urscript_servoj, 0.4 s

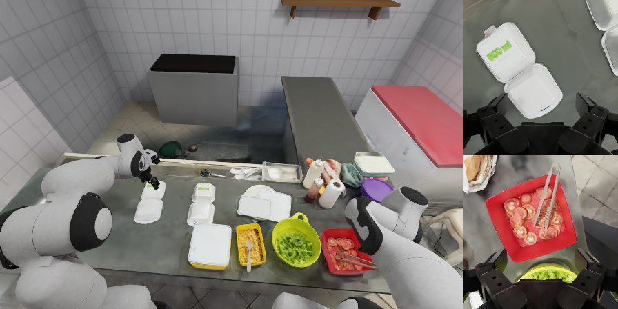R joints -17 -26 -23 -150 -10 126 28, 299 -560 240, 2 2 -100, -96 27 -1, 85. L joints 11 5 -1 -127 0 132 -8, 532 395 196, 1 0 -100, -45 -89 0, 85. Camera -60 -70 1072, 69 5 -72, 7 -100 0
servoj([-0.3015, -0.4498, -0.4074, -2.6196, -0.1790, 2.1961, 0.4909]) # right
rq_move(0) # right
servoj([0.1962, 0.0788, -0.0178, -2.2234, -0.0075, 2.3122, -0.1465]) # left
rq_move(0) # left

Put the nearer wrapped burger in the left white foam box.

servoj([-0.3167, -0.2321, -0.5322, -2.4825, -0.1538, 2.2707, 0.3802]) # right
servoj([0.1945, 0.3408, 0.0197, -1.9695, -0.0093, 2.3100, -0.4632]) # left
